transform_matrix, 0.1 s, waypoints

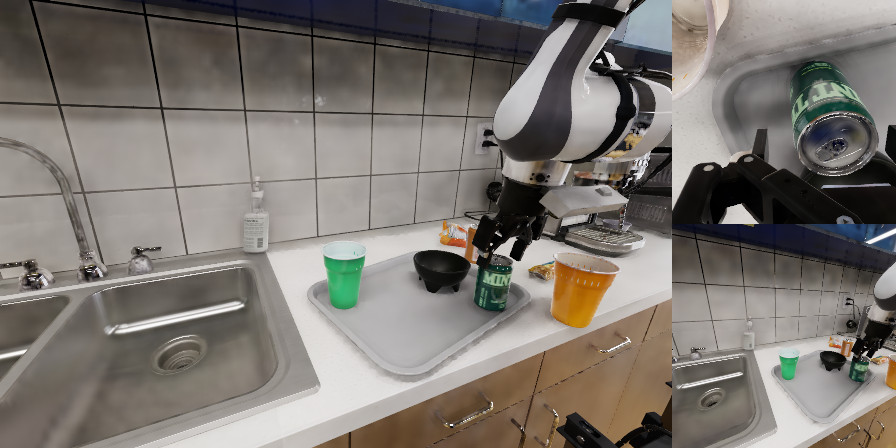R 455 -64 99, 17 0 -99, -7 100 -1, 84. Camera 83 388 332, 91 -30 -30, -31 -95 0
matrix: -0.983 -0.070 0.172 0.455 -0.071 0.998 0.003 -0.064 -0.172 -0.009 -0.985 0.099; gripper: 0.084

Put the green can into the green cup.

matrix: -0.983 -0.064 0.174 0.457 -0.063 0.998 0.011 -0.058 -0.175 0.000 -0.985 0.094; gripper: 0.046
